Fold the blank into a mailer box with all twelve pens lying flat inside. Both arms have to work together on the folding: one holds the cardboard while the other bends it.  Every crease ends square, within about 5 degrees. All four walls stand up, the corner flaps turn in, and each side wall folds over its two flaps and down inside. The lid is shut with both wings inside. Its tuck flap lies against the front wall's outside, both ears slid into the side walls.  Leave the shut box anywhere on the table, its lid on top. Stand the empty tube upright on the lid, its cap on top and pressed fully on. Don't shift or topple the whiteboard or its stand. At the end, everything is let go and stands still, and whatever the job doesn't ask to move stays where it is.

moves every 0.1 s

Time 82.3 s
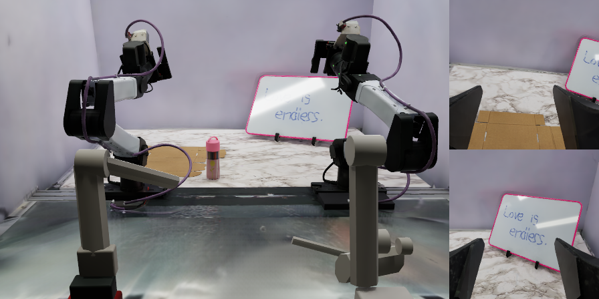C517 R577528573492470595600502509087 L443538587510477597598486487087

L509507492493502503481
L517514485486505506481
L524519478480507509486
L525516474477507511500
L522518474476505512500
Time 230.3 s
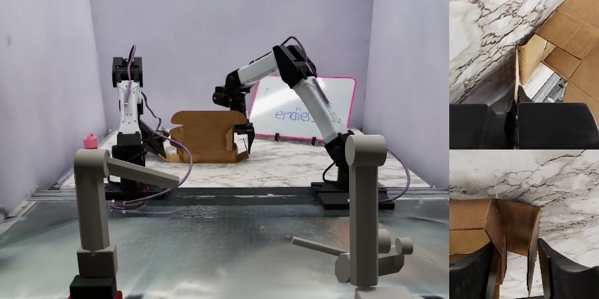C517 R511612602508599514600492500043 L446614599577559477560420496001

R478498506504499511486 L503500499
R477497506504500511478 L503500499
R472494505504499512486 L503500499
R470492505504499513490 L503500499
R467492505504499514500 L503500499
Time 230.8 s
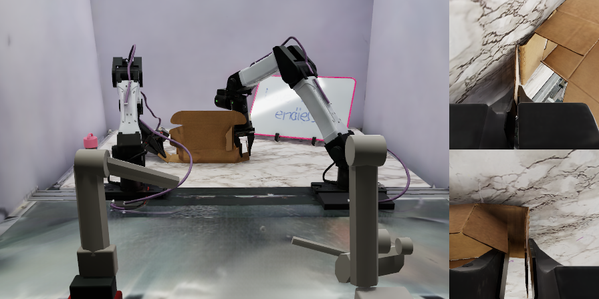C517 R514614602511598513599489500022 L446614599577560478560420496001

R466492505504499514500 L502500500
R466492505504499514500
R467492505504499514500
R467492505504499514500
R468492505504499514500
R468492505504499514500
R468492505504499514500
R468492505504499514500
R468492505504499514500
R468492505504499514500
R468492505504499514500
R468492505504499514500
R468492505504499514500
R500500500500500500500
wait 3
R502501497502500504506
R504502493504500508506
R510505494504500511514
R515500497503500512510
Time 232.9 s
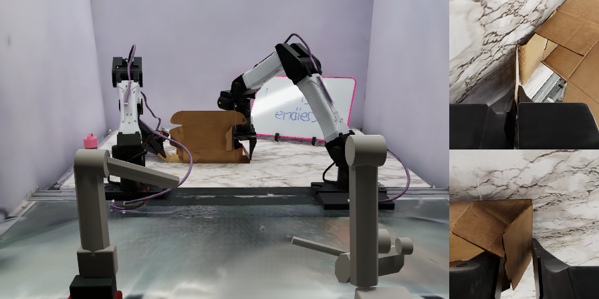C517 R514616599502599516600498500033 L446614599577560478561421497001

R520502502501500508517
R526504508501500504510
R526504509501500500510
R527505508501499496500
R527506508502499493500
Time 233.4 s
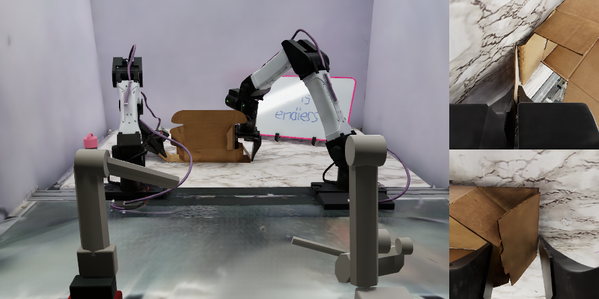C517 R514616598489598515599511500048 L446614600578559478560420498001

R528507508502500492500
R529497509501501491500
R529487510500501491500
R530471512498501491500
R530456514496500491500
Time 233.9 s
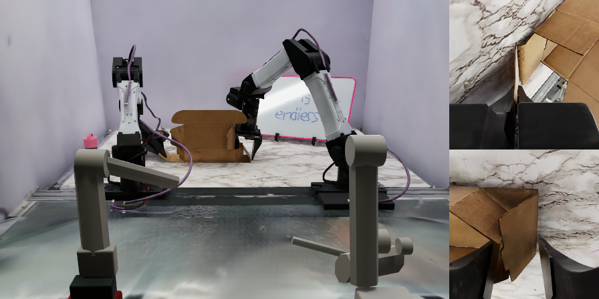C517 R514613600487598516599513500048 L446614600578559478560420498001

R529447512494500491500
R530448506491499491500
R533467496490499489500
R535487490490499488500
R537504487490500486500
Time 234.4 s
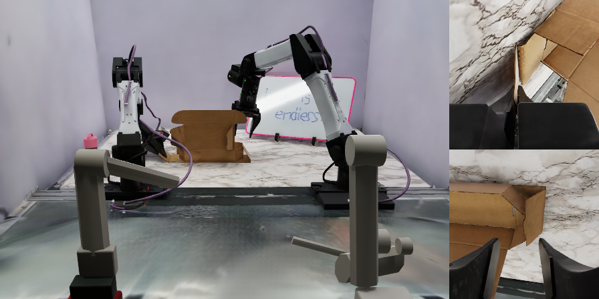C517 R512596605483597515599517500048 L446614600578559478560420497001

R535508489491500486500
R533507493493500487500
R532507495494500488500
R529504497496500489500
R522501497498500491500
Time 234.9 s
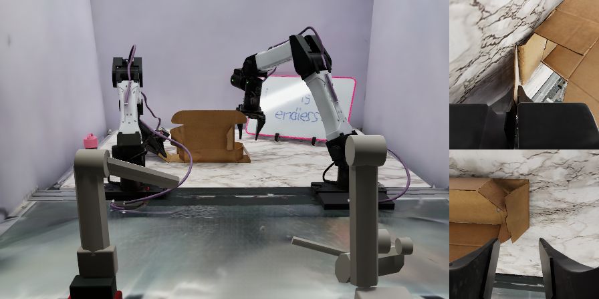C517 R518598604490599509599510500048 L446614600578559478560420497001

R514499497499500493500
R507498496499499496500
R502498498
hold
R498500500
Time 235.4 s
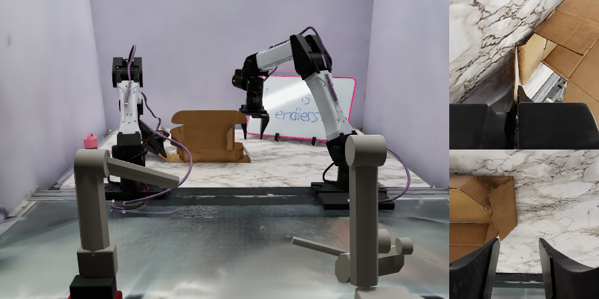C517 R521598603495600508600505500048 L446614600578559478560420497001

R498500500
R498501500
R498501500
R498501500
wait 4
R488501503501500501460
R477501505502500501460
R467501507503500501463
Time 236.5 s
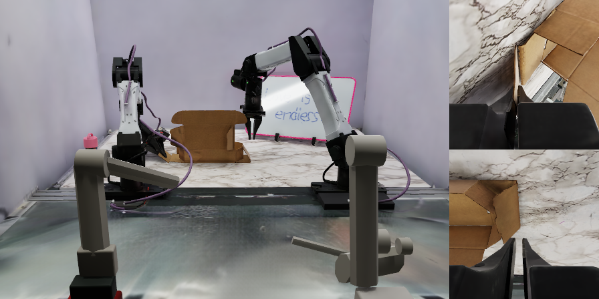C517 R519599605494599509600506500005 L446614600578559478560420497001

R461500505503500501493
R466506501502500499500
R474513499501501497500
R488522497500502496500
R496526497500502496500
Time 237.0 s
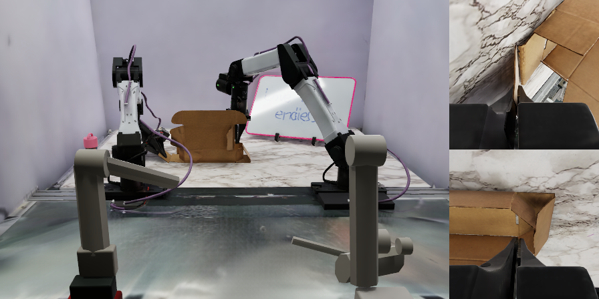C517 R507603607494599511600506502000 L446614600578559478560420497001

R508518498
R518513499501502499500
R526508498501501500500
R529498501503501503500
R530487507506501506500
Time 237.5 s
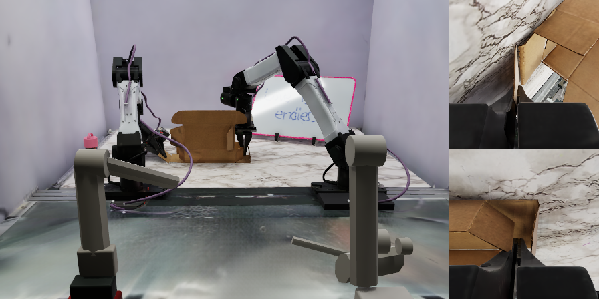C517 R515613604498600506600502500000 L446614600578559478560420497001

R528484509507500507500
R524486508506499508500
R522492505504498507500
R507485507502497507500
R492474511501497507500
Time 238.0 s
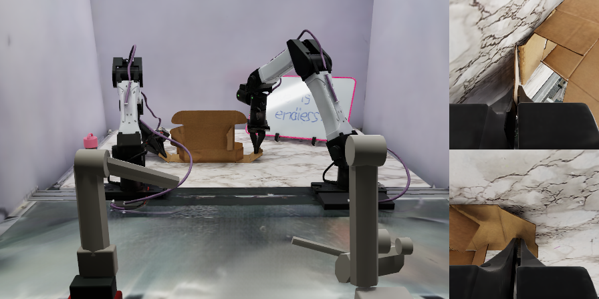C517 R524611606494599509600506499000 L446614600578559478560420497001

R478463522500497507500
R474458531499498507500
R473481527495498504500
R476505515491498501500
R487515499489498499500
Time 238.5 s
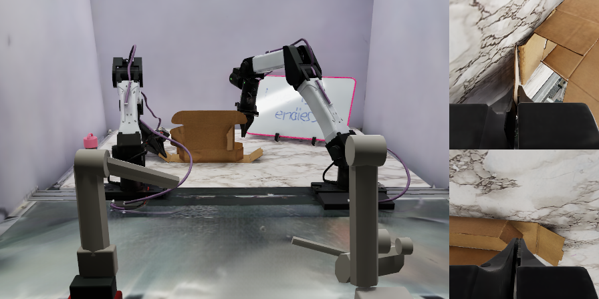C517 R513602621485598514599515501000 L446614600578559478560420497001

R494524492490498497500
R498526488493499497500
R496516484496499499500
R494512478496499500500
R491507471496499501500
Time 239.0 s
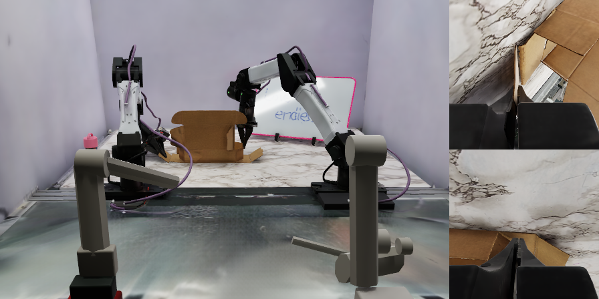C517 R514612617490599504600510500000 L446614600578559478560420497001

R485497471497499502500
R478486478499500504500
R473479484501500505500
R478478490501501505500
R484479494502501505500
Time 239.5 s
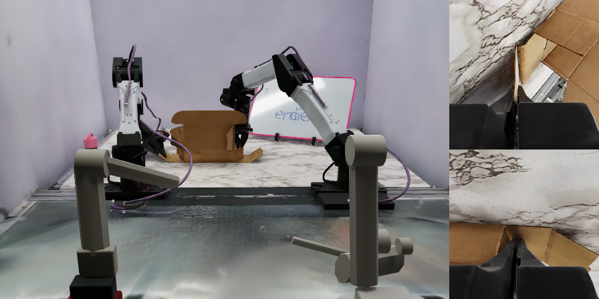C517 R509615611491600500600509501000 L446614600578559478560420497001

R493467494502501503500
R501457491502501500500
R494448484503501496540
R487440480506501492540
R486449481506501493536
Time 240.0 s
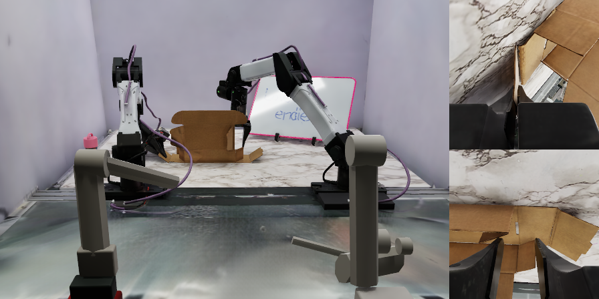C517 R505606609493600503600507502039 L446614600578559478560420497001

R492464482504501495505
R505483486500502495500
R512488492499503496500
R511488496500503497500
R509488497500503498500
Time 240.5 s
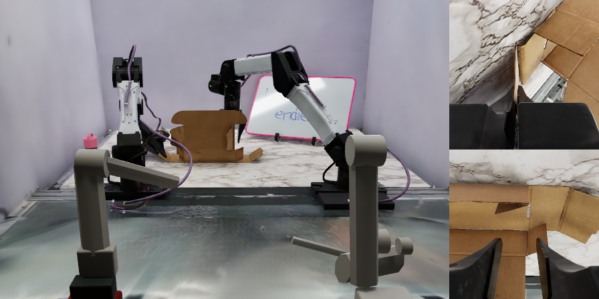C517 R502602605496600504600504503042 L446614600578559478560420497001

R507488498
R505489499
R503491500
R500494501
hold
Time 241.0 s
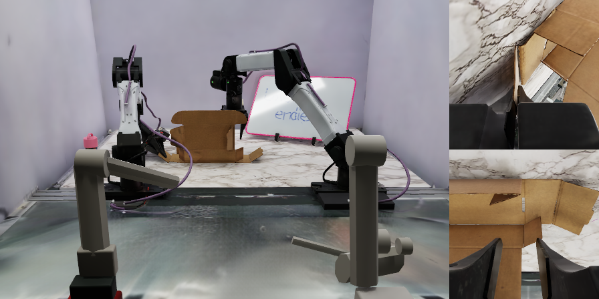C517 R504598605497600505600503501042 L446614600577559478560420497001

R499503500
R499503500
R499503501
R499503500
R499503500
R499503500
R499503500
R499503500
R499503500
R497503507503500500509
R495504515506501500509
R492507523508501501510
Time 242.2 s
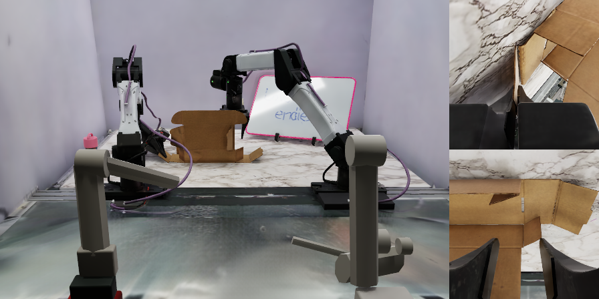C517 R504598605497600506600503501050 L446614600577559478560420497001

R490510528508501503505
R490513527507501503500
R493518522505501502500
R495518516503500501500
R495517512
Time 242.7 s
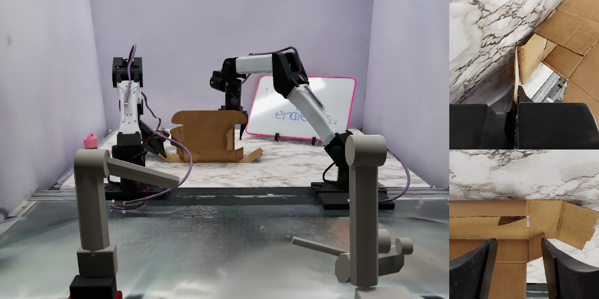C517 R503601611495599511600505499054 L446614600577559478560420497001

R495516510
R496516509501499499500
R497517507
R498518507
R500517505500499498500
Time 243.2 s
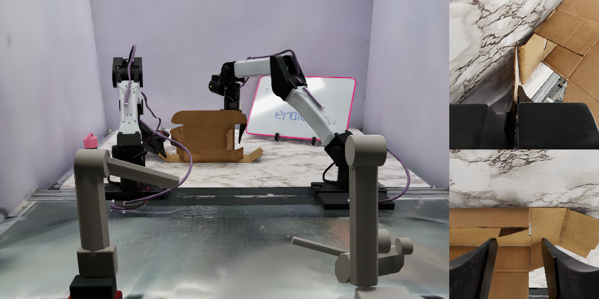C517 R502604612496599510600504499054 L446614600577559478560420497001

R499514505
R500513505
R500511505
R499508505
R499507505
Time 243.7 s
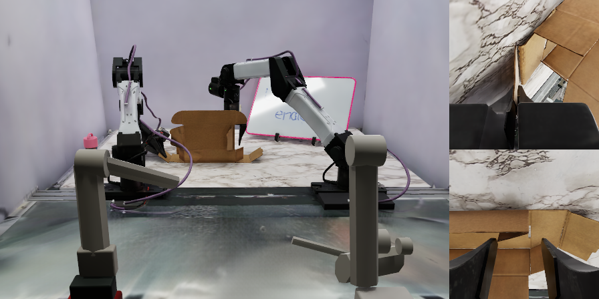C517 R502606612497599510600503499054 L446614600577559478560420497001

R499507506
R499506505
R499505504
R499502503
R499499502
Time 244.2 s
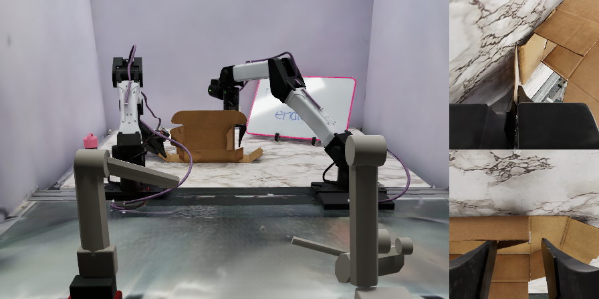C517 R502608613497599511600503500054 L446614600577559478560420497001

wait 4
R501499500
R502499501
R503499499
R503500497499500500500
R503501494499500500495
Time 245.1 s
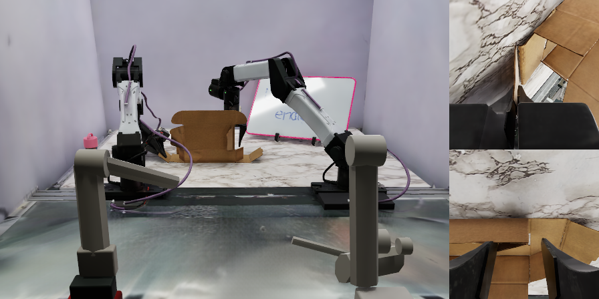C517 R502608614497599511600503500053 L446614600577559478560420497001

R503501490499500499495
R504500489499500500492
R503494489500500500495
R502488491502500502492
R500484492503500503494
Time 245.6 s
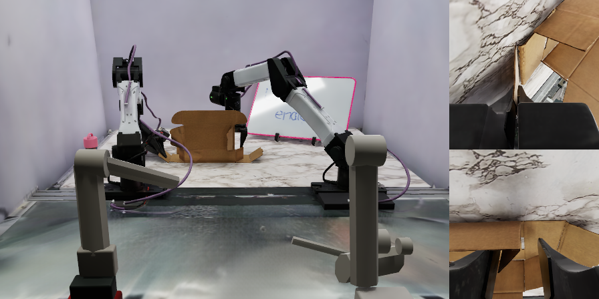C517 R504613611500600507600500499043 L446614600577559478560420497001

R501484492503500503489
R500485493503500503492
R500488494502500502485
R501490495502500502490
R500489496502501502482
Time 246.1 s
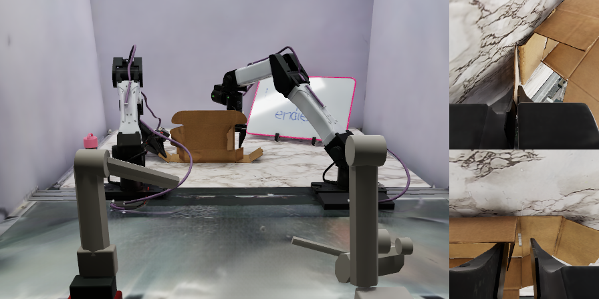C517 R505613610499600508600501499024 L446614600577559478560420497001

R501489496502500502489
R499487497502500502485
R499486498502500502492
R498486497501500502488
R498486497501500501494
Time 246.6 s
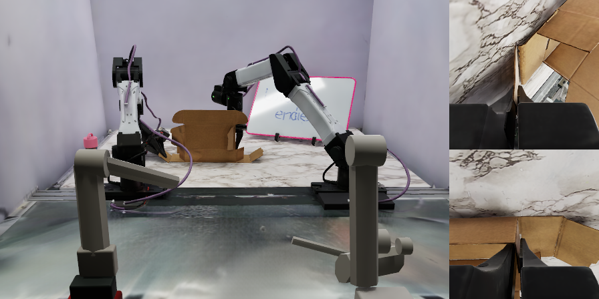C517 R505612610498600509600502500002 L446614600578559478560420497001

R499487497
R500490497
R501493497
R501497497
R501501496
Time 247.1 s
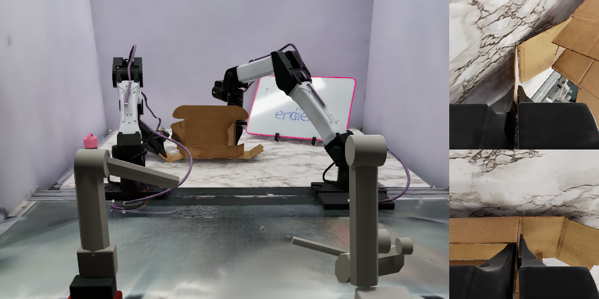C517 R505609610497599511600503500001 L446614600578559478560420497001

R501503495
R501503495
R501504494
R501504494
R501505495
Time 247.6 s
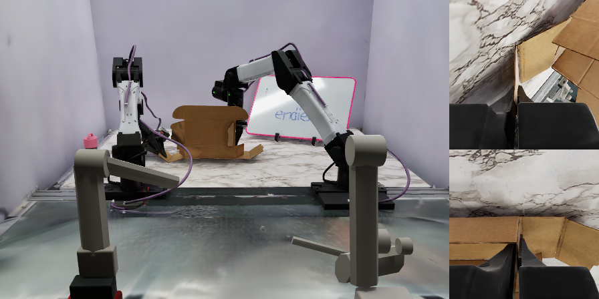C517 R505609609497599511600504500001 L446614600578559478560420497001

R500504496
R501504496
R501504496
R501504496
R500504496
R500503496
R500503497
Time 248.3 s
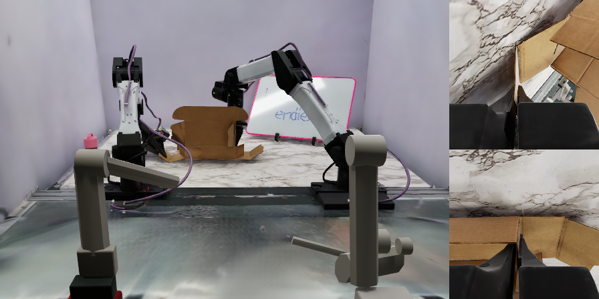C517 R505610609497599511600503499001 L446614599578559477560420497001

R500503497
R500502497
R500502497
R499501498
hold
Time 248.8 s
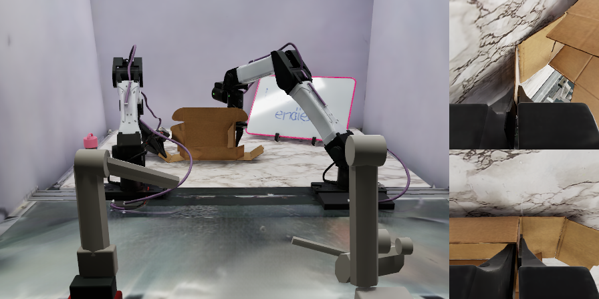C517 R505610609498599511600502499001 L446614599577559477560420497001

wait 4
R499502499501500501500
R499505498502500501500
R499507498505500501500
R498508499508500501500
R498506500512500501500
R497504501514500501500
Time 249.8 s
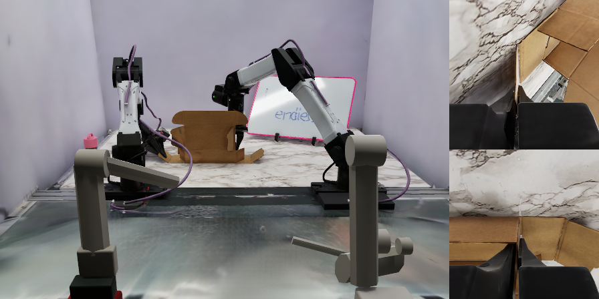C517 R506613607498599517600502499001 L446614599577559477560420496001

R497504502515501501500
R497505503515501500500
R497504504511501501500
R497503504507501501500
R497503505504501501500
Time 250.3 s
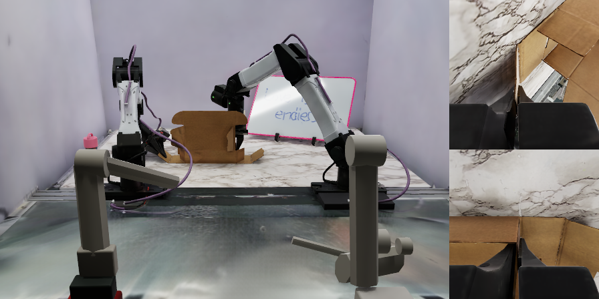C517 R506613606498596528600502500001 L446614599577559477560420496001

R498503503
R499503503
R499503503
R499502503
R499502503
R499502503
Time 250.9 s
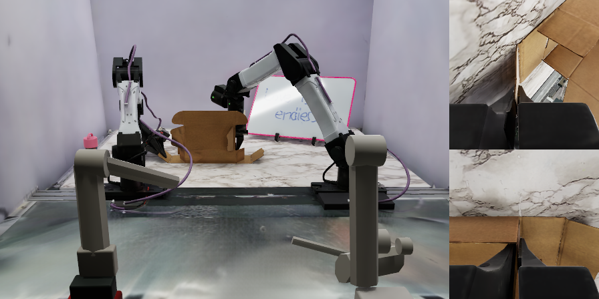C517 R506613606499596530600502499001 L446614599577559477560420497001

R499502503
R499502503
R499502503
R499502502
R499502502
R499501502
R499502502
R499502501
R499501501
R499501501
R499501501
R499501501
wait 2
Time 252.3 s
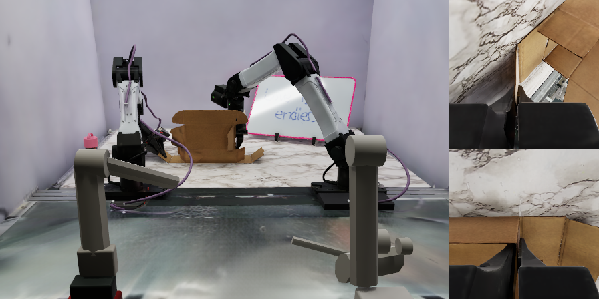C517 R506613606499595530600502499001 L446614599577559477560420498001

R499501501500500500514
R499501501500500500508
R499501501500500500507
R501502498
R502501497
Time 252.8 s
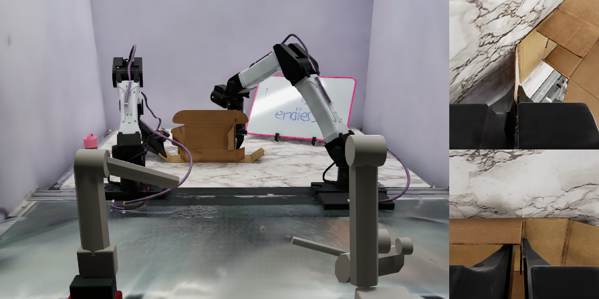C517 R505613607497595532600503499008 L446613599578559477560420498001

R502500497
R502500498
R502498498497499499514
R502496498495498499514
R506493498490498499526
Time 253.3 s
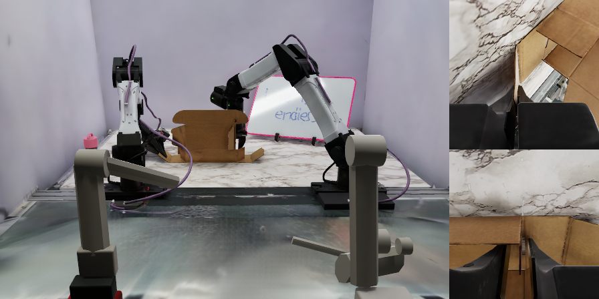C517 R505614606498596529600502499023 L446613599578559477560420498001

R510489501487498500517
R513489498489499500524
R518491496492499499513
R516494484495499498510
R511493477497498499500
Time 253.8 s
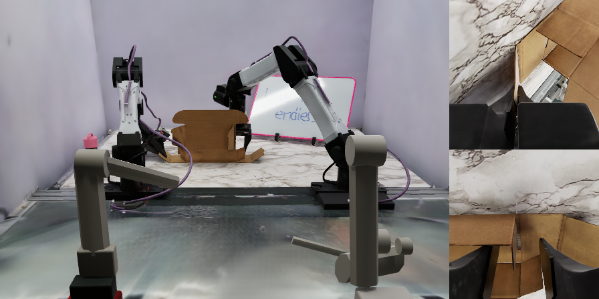C517 R508614606498598519600502498049 L446613599578559477560420498001

R509492479
R502485481
R496481485503498503500
R496483484503499503500
R496484489503499503500
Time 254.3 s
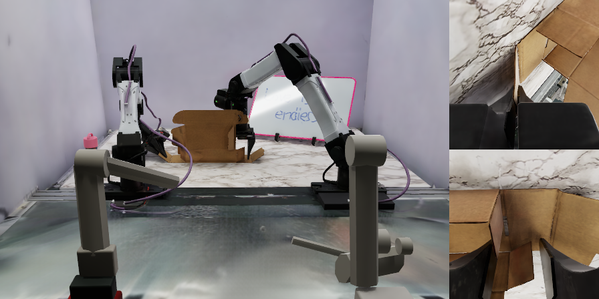C517 R510615598501599516600499500049 L446614599578559477560420497001

R495485495503500503494
R494485499504500503494
R493484501504500503489
R492484502504500503493
R492484504504500503487
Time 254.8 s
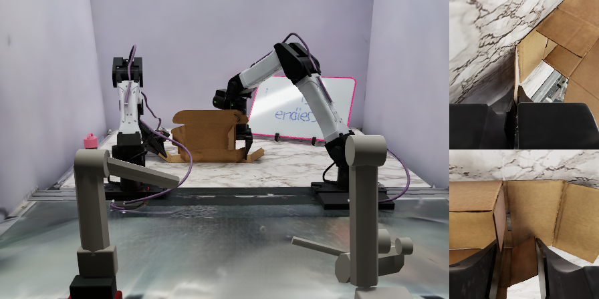C517 R509615597500599516600500500037 L446614599578559477560420497001

R491484506504500503491
R491483507504500503485
R490483507503500503491
R493486505503499502485
R495488503502499501490
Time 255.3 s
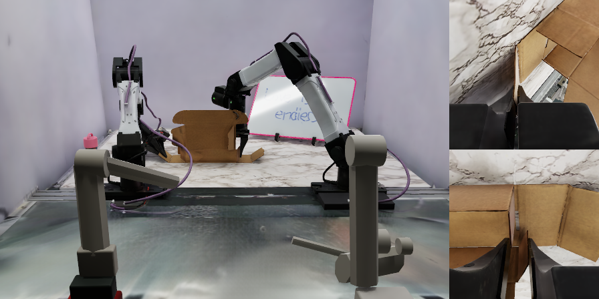C517 R507613599498598518600502499017 L446614599578559477560420497001

R498491501501499500488
R498492501501499500494
R498492501
R498492500
R498493500
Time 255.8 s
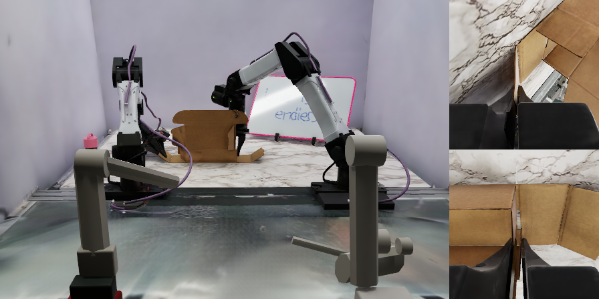C517 R506612599498598518600502500006 L446614599578559477560420497001

R499495500
R501496500
R501497501
R501498502
R501498502
R501498502
R500498502
R501498502
R500498502
R500498502
R500498502
R500498502
